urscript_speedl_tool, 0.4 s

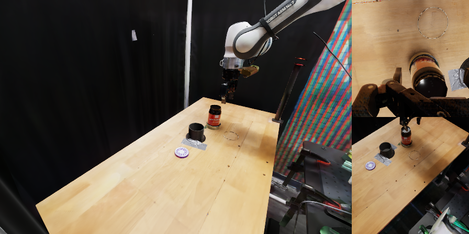R 274 283 702, 3 100 -3, -66 0 -75, 86. Camera 460, 0 48 88, 100 -1 0

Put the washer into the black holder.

speedl(in_tool([0.110, -0.023, 0.015, -0.01, 0.10, 0.06]), a=5)
rq_move(139)
